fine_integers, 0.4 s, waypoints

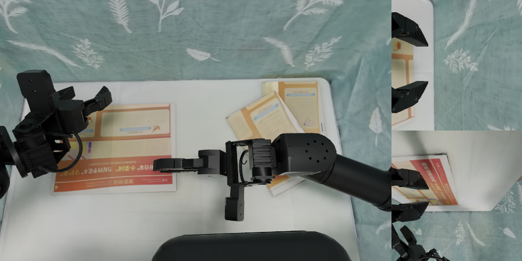R 254 112 101, 7 89 -45, 3 45 89, 28. L 452 292 146, 72 -3 -69, -4 -100 0, 78. Camera 156 29 761, 28 -1 -96, -5 -100 0
25368,11235,10067,954,26392,16161,2789,45186,29237,14590,28749,-540,12223,7842

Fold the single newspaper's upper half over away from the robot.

20716,8365,7343,706,26731,16007,2696,45551,26604,8591,28873,-528,11958,7814
